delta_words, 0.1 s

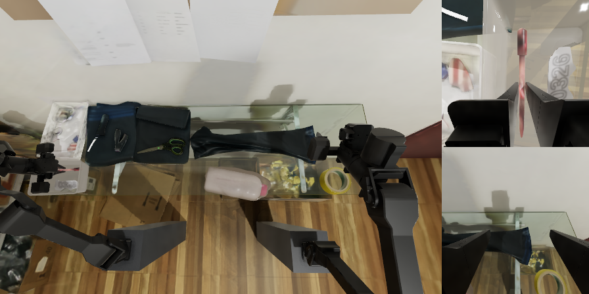R 313 576 213, 0 64 77, 100 1 0, 85. L -665 829 168, 27 96 10, 7 8 -99, 8. Camera 861, -2 95 30, 100 2 0

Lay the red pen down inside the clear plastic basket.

R tipaway 0 L down 8 tipaway 0 close 8
